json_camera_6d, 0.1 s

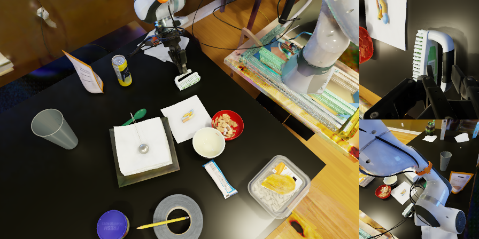R 13 -211 987, 35 84 41, -37 -28 89, 31. Camera 825, 0 -45 -89
{"arm": {"position": [0.013, -0.211, 0.987], "rotation": [-0.860, 0.461, -0.218, -0.373, -0.278, 0.885], "gripper": 0.031}}

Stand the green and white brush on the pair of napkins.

{"arm": {"position": [0.014, -0.206, 1.001], "rotation": [-0.851, 0.468, -0.237, -0.400, -0.287, 0.871], "gripper": 0.031}}
